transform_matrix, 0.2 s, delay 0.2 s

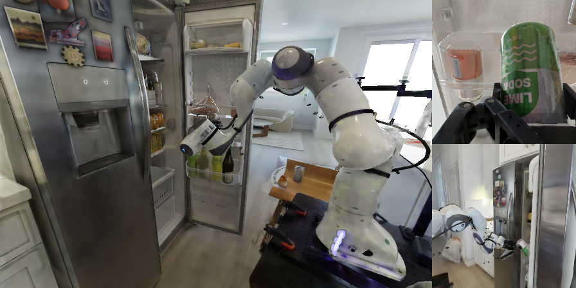R 684 -187 1078, 27 -93 23, 96 28 -1, 67. Camera 80 633 1254, 55 -78 -30, -81 -58 2
matrix: 0.056 0.961 0.271 0.684 -0.222 0.277 -0.935 -0.187 -0.974 -0.008 0.228 1.078; gripper: 0.067

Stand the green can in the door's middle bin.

matrix: 0.079 0.964 0.254 0.709 -0.285 0.266 -0.921 -0.243 -0.955 0.000 0.296 1.050; gripper: 0.027
